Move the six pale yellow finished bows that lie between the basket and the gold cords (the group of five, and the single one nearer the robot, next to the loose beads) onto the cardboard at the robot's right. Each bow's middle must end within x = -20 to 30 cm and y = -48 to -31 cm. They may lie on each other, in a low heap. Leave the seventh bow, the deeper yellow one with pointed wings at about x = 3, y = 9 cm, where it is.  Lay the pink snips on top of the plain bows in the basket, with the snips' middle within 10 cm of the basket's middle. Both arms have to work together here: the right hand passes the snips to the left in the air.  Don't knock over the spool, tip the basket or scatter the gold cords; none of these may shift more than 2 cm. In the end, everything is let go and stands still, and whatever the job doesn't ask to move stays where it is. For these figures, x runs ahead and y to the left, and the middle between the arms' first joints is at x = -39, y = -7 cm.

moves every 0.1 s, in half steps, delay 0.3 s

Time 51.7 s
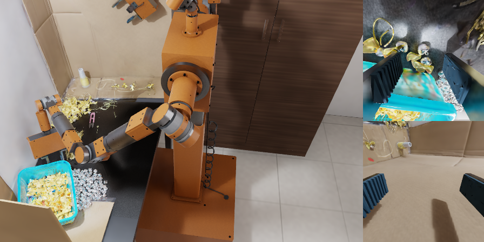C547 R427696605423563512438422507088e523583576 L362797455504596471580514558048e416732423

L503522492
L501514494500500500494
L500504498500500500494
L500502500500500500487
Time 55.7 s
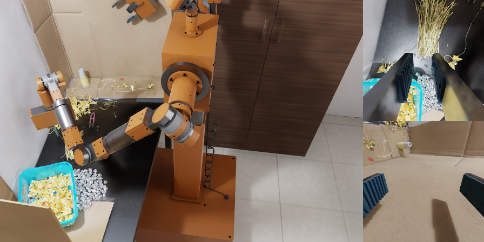C547 R427696605423563512438422507088e523583576 L370767478497600506591501541033e415732422

hold
hold
hold
hold
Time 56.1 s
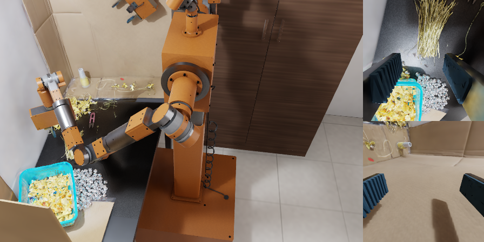C547 R427696605423563512438422507088e523583576 L369768477497600504591501540049e415732420

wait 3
L493534479490504499500e501504492
L475604423466512501500e503510475
L464650372447518499500e505514463
L475622380455516498500e504512469
L490550443480506499500e502506486
L499508490
hold
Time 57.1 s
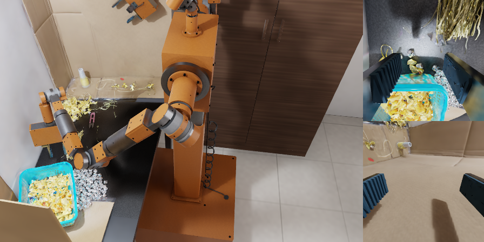C547 R427696605423563512438422507088e523583576 L364792457497597476595510529049e416733417

hold
hold
L500504498502500498500
L499506494
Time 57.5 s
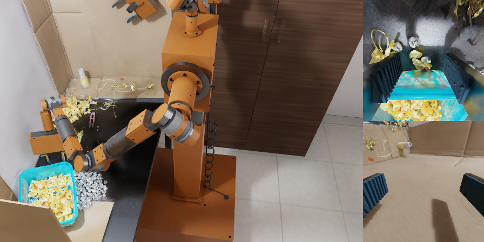C547 R427696605423563512438422507088e523583576 L364793455497597474595511529049e416734415

L499506492501502496500
L499506494
L499506494501502496500
L499506494
L497506494499500496500
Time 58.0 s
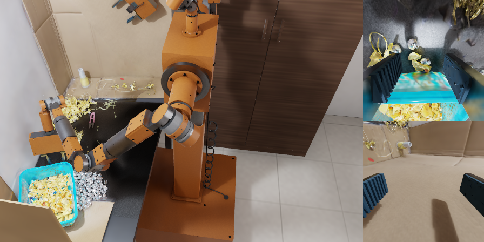C547 R427696605423563512438422507088e523583576 L364793455498597476596509528049e416734415

L497506496
L497504496502502498500
L499506496501502496500
L499506494e503504504
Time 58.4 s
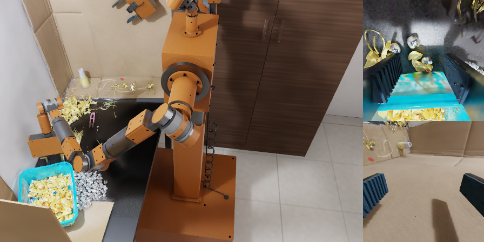C547 R427696605423563512438422507088e523583576 L363795453501597476596506528049e415733415

L499506494501500496500e505506503
L499508496
L499508496501502496500
L501506496
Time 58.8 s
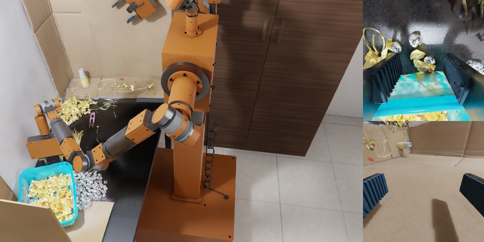C547 R427696605423563512438422507088e523583576 L362796452503597477596503527049e415733415

L499506496
L500508498
L502508498
L502508498
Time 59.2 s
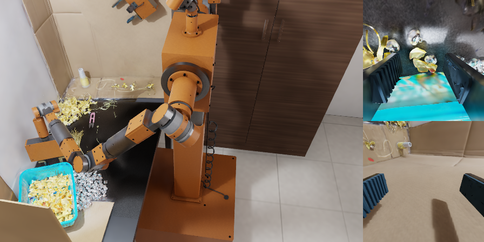C547 R427696605423563512438422507088e523583576 L363798451505597477597501526049e416734415

L500508498
L500508498
L501508496
L501508496
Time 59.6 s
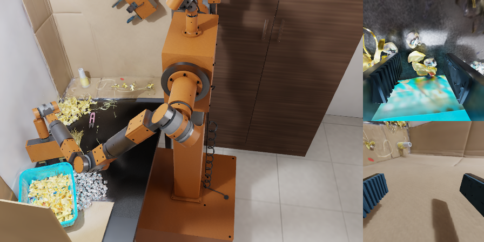C547 R427696605423563512438422507088e523583576 L363799451505597478597501526049e416734415

L502510498
L500508498
L500506500
L500504500
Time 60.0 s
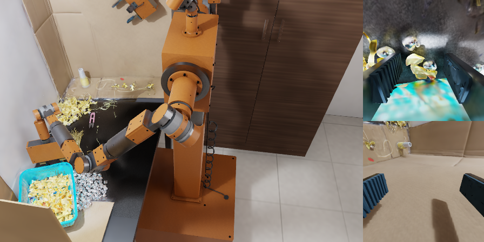C547 R427696605423563512438422507088e523583576 L363801451505597478597501526049e416735415

L500506500
L500506500
L502506500
L502506500
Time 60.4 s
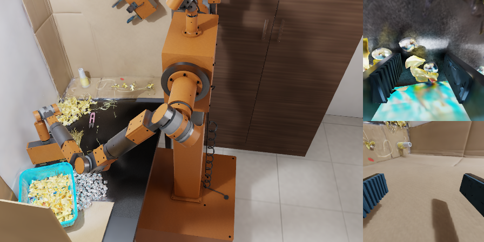C547 R427696605423563512438422507088e523583576 L363802451505597478597501526049e417735415

L500506500
L500500500
L500500500
L500500500
L502498500
L502498500
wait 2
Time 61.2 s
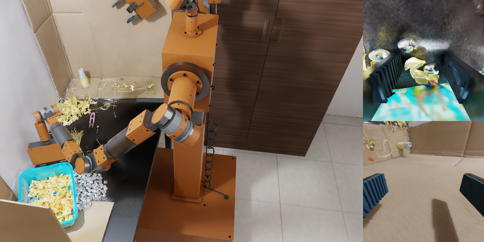C547 R427696605423563512438422507088e523583576 L363802451505597478597501526049e417735415

L502498498494500499500
L501496496488502500500
L501496496486502500500
L501498496486502498500
L502500498492500499500
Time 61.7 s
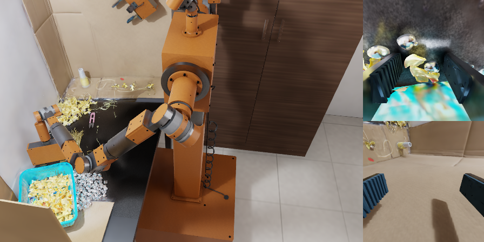C547 R427696605423563512438422507088e523583576 L363802449505596474597502526049e416735416

hold
hold
hold
hold
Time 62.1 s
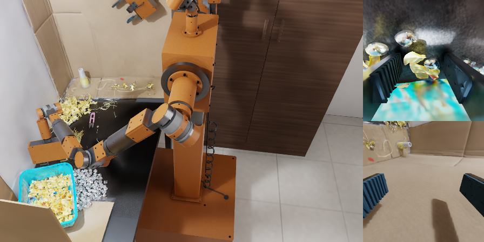C547 R427696605423563512438422507088e523583576 L363802449506594468597503525049e416733419

L500500500500500500494
L500500500500500500494
L500500500500500500487
L500500500500500500487
L500500500502500500487
L500500500500500500490
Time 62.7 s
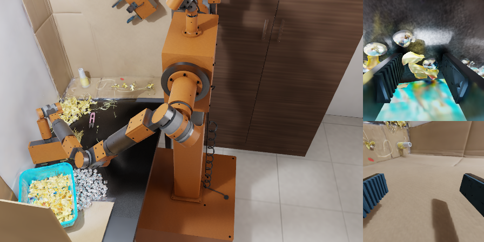C547 R427696605423563512438422507088e523583576 L364802449506594468597502525039e416733419

L500500500500500500494
L500500500500500500494
L500500498500500500494
L500500500500500500504
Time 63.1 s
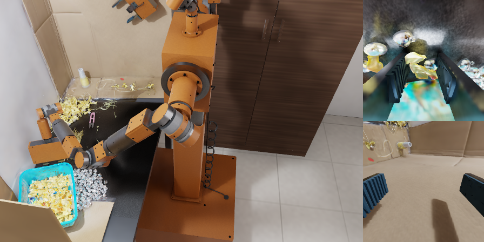C547 R427696605423563512438422507088e523583576 L364802449506595468597502525032e415733420

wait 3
L496480517
L497460535
L501436552
L510422559
L514424559516506502500
L516430554531510502500
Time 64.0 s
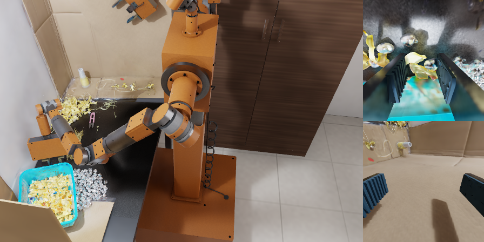C547 R427696605423563512438422507088e523583576 L364795453506594466597503525031e414731422

L514434544533510502500
L516436544533510502500
L516438542533510502500
L516442540530510500500
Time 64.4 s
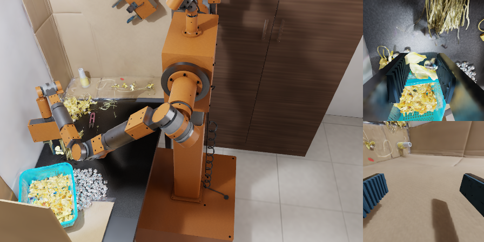C547 R427696605423563512438422507088e523583576 L367779467504599483598500520031e413729423

L509468523516504500500e505508503
L503492504e505506505
L502500500
hold
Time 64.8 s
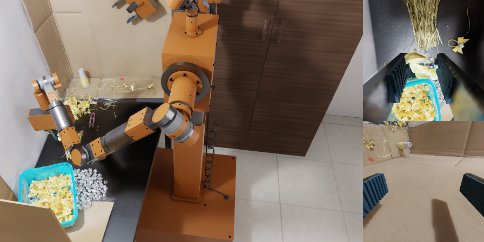C547 R427696605423563512438422507088e523583576 L370768474503600503599497514031e414730420

hold
L501504510502502500500e502502502
L502516532506502501500e505506509
L506530560510504503500e511512519
L516542589514506502500e516518530
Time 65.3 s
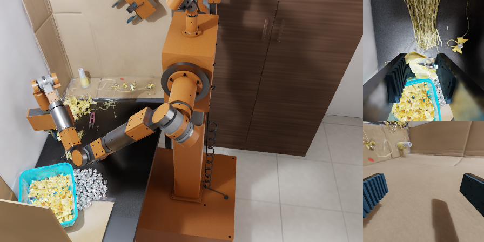C547 R427696605423563512438422507088e523583576 L370768474503600503599497514031e414731421

L524550614518506502500e522522539
L530556633525506503500e526526545
L541558650529506502500e531528550
L552556660529508502500e536528556
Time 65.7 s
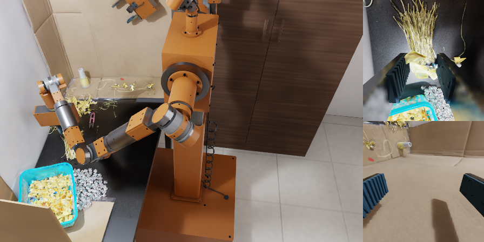C547 R427696605423563512438422507088e523583576 L372777492501599515600497509031e417734426

L559548667531508502500e538526559
L568538670533506502500e542524559
L576528667535506501500e544522557
L581516660535506501500e546520556
